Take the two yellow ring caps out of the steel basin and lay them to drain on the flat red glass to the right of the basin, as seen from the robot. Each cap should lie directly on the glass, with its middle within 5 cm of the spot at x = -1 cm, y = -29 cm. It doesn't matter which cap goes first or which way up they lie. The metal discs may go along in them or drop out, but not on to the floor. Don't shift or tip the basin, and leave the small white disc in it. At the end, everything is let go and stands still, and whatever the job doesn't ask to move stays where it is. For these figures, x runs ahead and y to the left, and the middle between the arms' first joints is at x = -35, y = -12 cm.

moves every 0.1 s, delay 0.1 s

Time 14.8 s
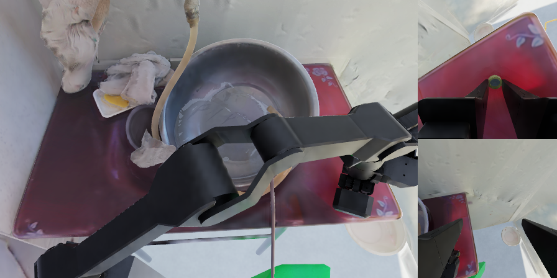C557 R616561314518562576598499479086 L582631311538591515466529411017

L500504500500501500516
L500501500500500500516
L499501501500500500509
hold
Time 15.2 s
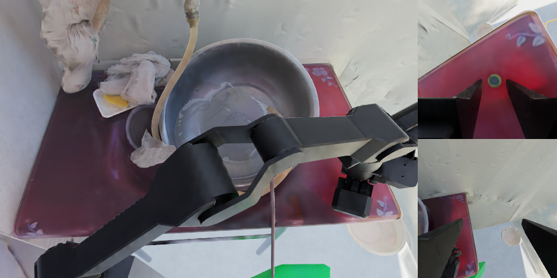C557 R616561314518562576598499479086 L582632311539591515465529411033

hold
hold
hold
L499490501
L498480501
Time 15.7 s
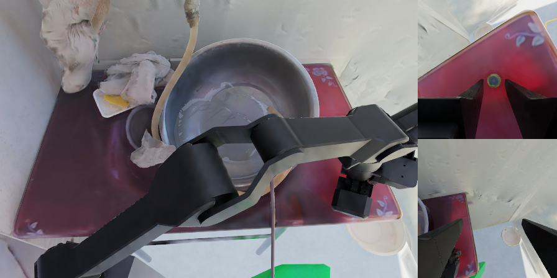C557 R616561314518562576598499479086 L582632311539591515465529411031

L492467506499498500500
L487456510498497499500
L478451516497495499500
L472448520497493498500
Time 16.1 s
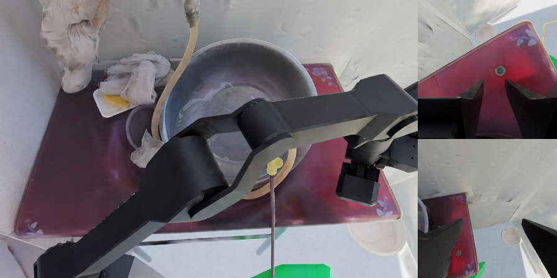C557 R616561314518562576598499479086 L578618314538591514468528410031

L465450523496492498500
L462452523496491497500
L458458523496491498500
L455461524496490498500
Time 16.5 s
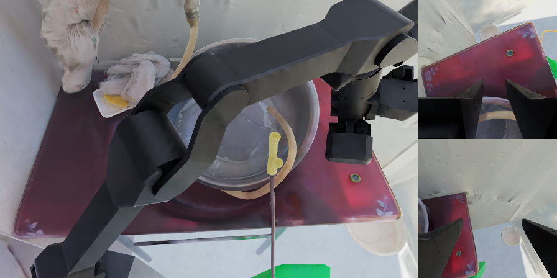C557 R616561314518562576598499479086 L565599323539591514479524405031

L451471526495489499500
L449479530494488500500
L448498532493487504500
L449513534493487507500
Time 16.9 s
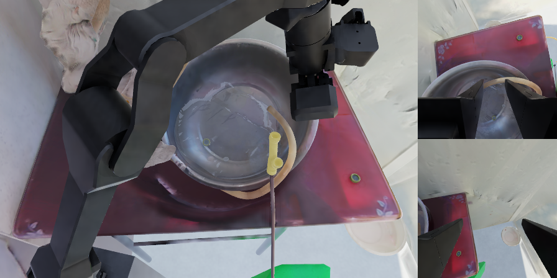C557 R616561314518562576598499479086 L545588335537592514495517402031

L456532530493488511500
L461542526494488513500
L468552515496488515500
L470557508498488517500
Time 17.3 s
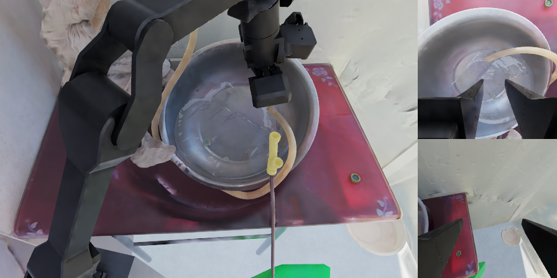C557 R616561314518562576598499479086 L528601346520597510510509401031

L470557498500489516500
L467554492501490515500
L465545488502491512500
L464536487504492509500
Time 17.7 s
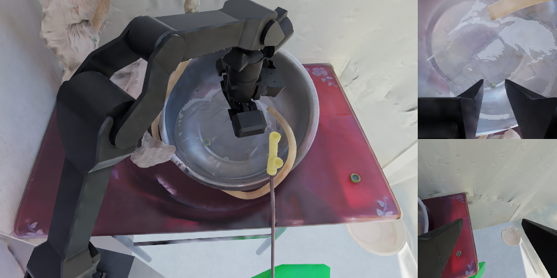C557 R616561314518562576598499479086 L515623344497599512522512403031

L469528489504494506500
L473525491503496504500
L483519496502497502500
L490516499
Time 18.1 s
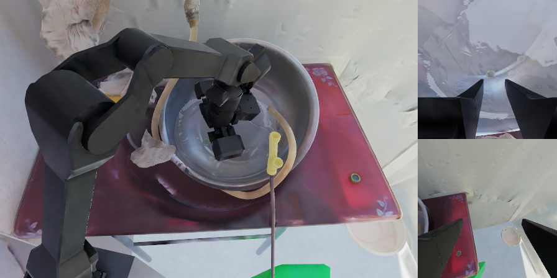C557 R616561314518562576598499479086 L503635340488598515528518406031

L496508501
L498503500
hold
hold
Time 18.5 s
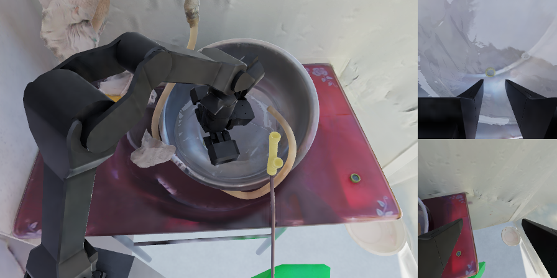C557 R616561314518562576598499479086 L501638340487598516529519406031

hold
L499508503
L497516505
L497520505
L497519504
L498515503
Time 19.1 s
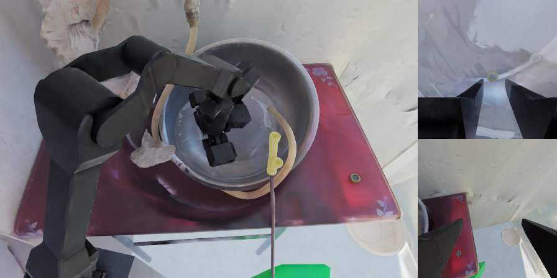C557 R616561314518562576598499479086 L500643341488598516529519406031

L498512502
L499507501
L500504501
L500502500500500500482
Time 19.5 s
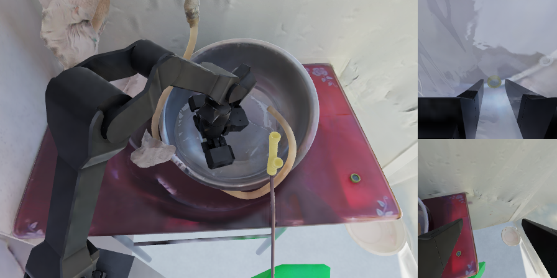C557 R616561314518562576598499479086 L500647342487598516529519406031

L500501500500500500481
L500500500500500500492
hold
hold
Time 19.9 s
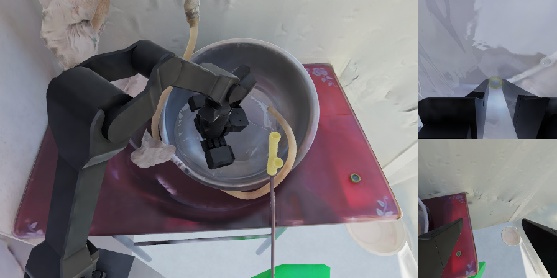C557 R616561314518562576598499479086 L500648342488598516529519406017

hold
L500501499500500500506
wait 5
L501493499
L503485499
L511474501499501498500
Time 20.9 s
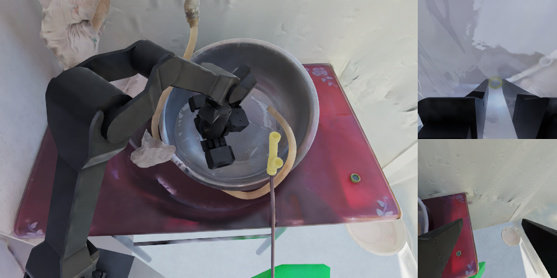C557 R616561314518562576598499479086 L500646342487598516529519406017

L516467502498502497500
L526459507498505495500
L531455510497506494500
L533449511497507491500
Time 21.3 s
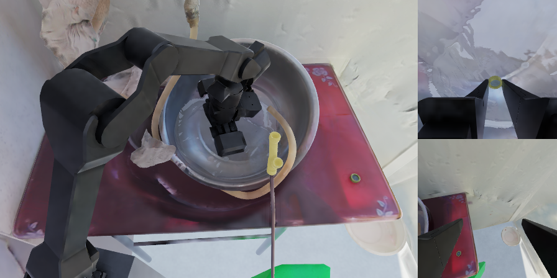C557 R616561314518562576598499479086 L508633344492599514526515405017

L532446510498508488500
L530442505499509486500
L527441502499509486500
L529443493501509486500
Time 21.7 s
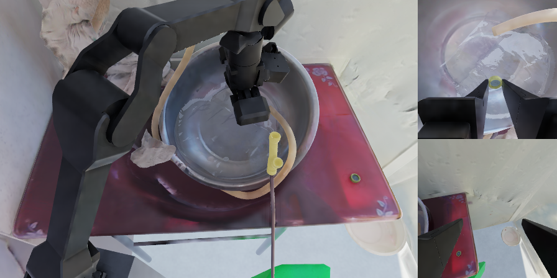C557 R616561314518562576598499479086 L521611347510599510517509402017

L532446485503510486500
L539457475504511488500
L543465469505512489500
L550483466506513492500
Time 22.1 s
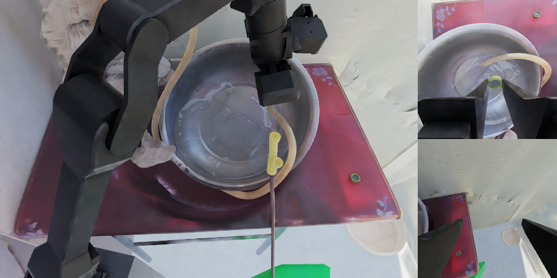C557 R616561314518562576598499479086 L534592340529595511504510401017

L553497468507513495500
L552515473508513498500
L550528478507512500500
L545538484506511501500
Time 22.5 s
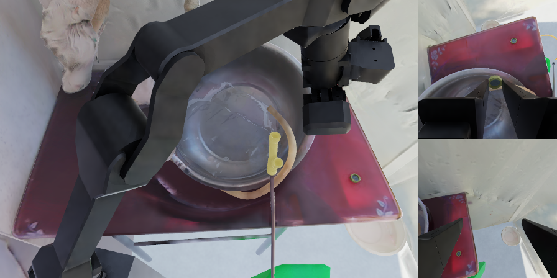C557 R616561314518562576598499479086 L553591328537592513489518402017

L540541486506510502500
L533540489505508502500
L529538490505507501500
L523536492504506501500
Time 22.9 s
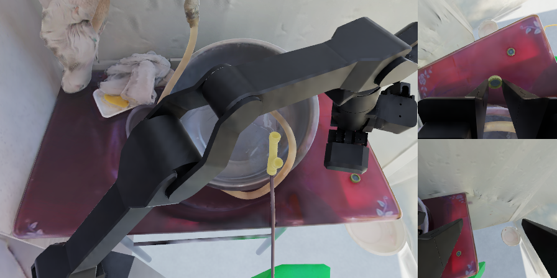C557 R616561314518562576598499479086 L570610321536592515473526407017

L519535493503505501500
L514531495502504501500
L511528497502503501500
L507523498
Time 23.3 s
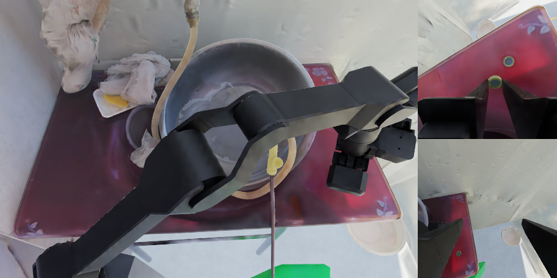C557 R616561314518562576598499479086 L577624318536592516467528410017

L505520498
L503515499
L501512500
L500505500
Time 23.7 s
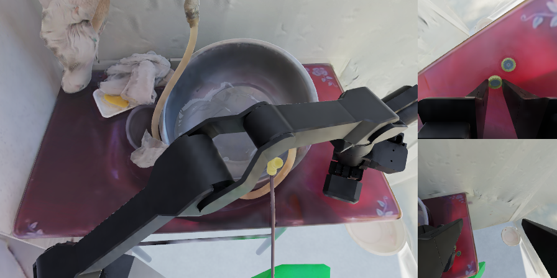C557 R616561314518562576598499479086 L578632318536592516465529411017

hold
hold
hold
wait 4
L500500500500501500516
